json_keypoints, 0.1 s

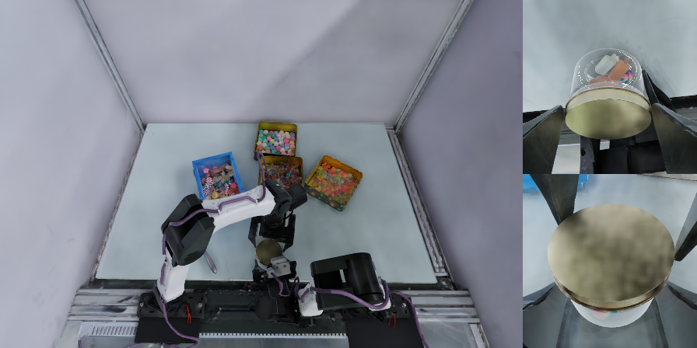R 137 8 24, 97 22 -10, 22 -98 -1, 81. L 169 6 71, -1 2 -100, -16 -99 -2, 83. Camera -159 30 951, 56 0 -83, 0 -100 0
{"right": {"points": [20.4, -18.3, 36.1, 125.9, 56.9, 24.3, 147.7, -41.3, 22.9]}, "left": {"points": [171.2, 3.6, 191.2, 161.3, -44.8, 70.2, 177.6, 57.3, 72.3]}}

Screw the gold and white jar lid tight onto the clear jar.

{"right": {"points": [19.8, -20.6, 34.8, 125.7, 49.9, 20.3, 146.1, -36.9, 21.4]}, "left": {"points": [167.9, -2.2, 183.3, 149.3, -35.2, 61.9, 185.0, 41.1, 65.0]}}
